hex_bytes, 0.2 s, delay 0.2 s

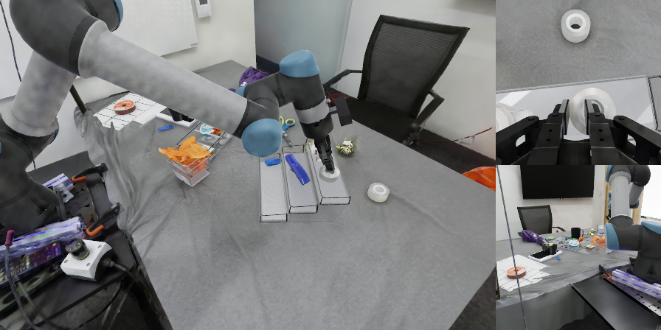R 196 488 532, 35 93 -9, -13 -5 -99, 17. Camera 611, -4 67 74, 100 6 0

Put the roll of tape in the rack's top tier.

800800800800800800FFF
